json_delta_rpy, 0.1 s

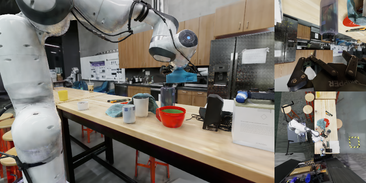R 605 -253 257, 83 39 -40, -43 90 -1, 88. Camera -186 -469 288, 85 50 -16, 50 -87 -4

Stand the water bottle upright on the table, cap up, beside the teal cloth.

{"arm": {"grip": 0.99}}
